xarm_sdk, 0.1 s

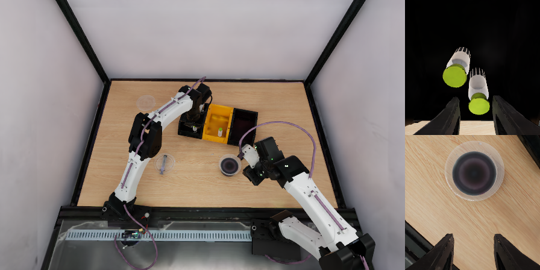R 187 -167 158, 27 31 -91, 76 -65 1, 36. L 420 77 66, 7 -1 -100, -11 -99 0, 27. Camera -133 -22 968, 49 5 -87, 11 -99 0
right.set_servo_cartesian([186.6, -167.0, 157.8, 179.6, -24.0, 49.9])
right.set_gripper_position(322)
left.set_servo_cartesian([420.1, 77.1, 65.8, -179.9, -4.3, -6.3])
left.set_gripper_position(247)

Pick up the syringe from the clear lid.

right.set_gripper_position(325)
left.set_servo_cartesian([422.7, 75.7, 87.8, -180.8, -6.8, -6.2])
left.set_gripper_position(255)
